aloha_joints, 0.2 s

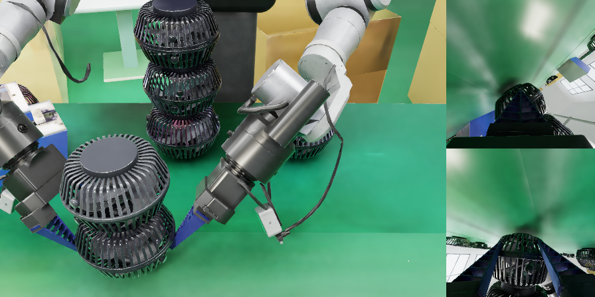R joints -44 -28 -4 -43 -69 71 -5, 507 -203 43, 31 57 -76, -93 33 -14, 78. L joints -50 10 -28 -47 64 37 1, 532 -77 46, 44 -61 -66, 85 6 52, 0. Camera 976 -3 596, -77 0 -63, 0 100 0
[-0.874, 0.171, -0.493, -0.825, 1.125, 0.645, 0.011, 0.00, -0.765, -0.497, -0.066, -0.754, -1.207, 1.235, -0.091, 0.76]

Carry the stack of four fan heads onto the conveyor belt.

[-0.912, 0.137, -0.486, -0.730, 1.189, 0.621, 0.101, 0.00, -0.802, -0.490, -0.076, -0.672, -1.225, 1.222, -0.142, 0.76]
